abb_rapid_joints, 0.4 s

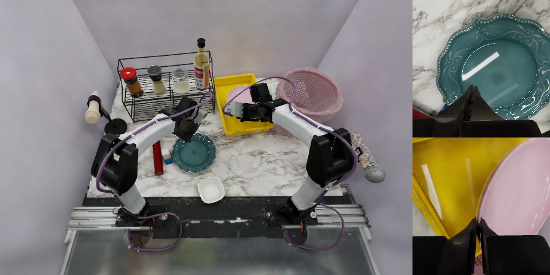R joints 21 101 76 -29 -7 -69, 426 -153 116, 49 32 -81, 86 -5 51, 7. L joints -30 99 71 -38 3 6, 323 118 77, 33 -24 -91, -59 -80 0, 0. Camera -113 44 852, 49 -1 -87, -1 -100 0
T_ROB_R: MoveAbsJ [20.7,101.0,76.1,-28.9,-6.9,-69.4], vmax, fine, tool0;
T_ROB_R: g_MoveTo 6.8;
T_ROB_L: MoveAbsJ [-29.6,98.8,71.1,-38.2,2.8,6.2], vmax, fine, tool0;
T_ROB_L: g_MoveTo 0.0;

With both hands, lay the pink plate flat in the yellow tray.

T_ROB_R: MoveAbsJ [16.3,110.9,89.1,-31.3,-16.5,-81.3], vmax, fine, tool0;
T_ROB_R: g_MoveTo 0.0;
T_ROB_L: MoveAbsJ [-29.6,98.8,71.1,-37.9,2.8,6.2], vmax, fine, tool0;
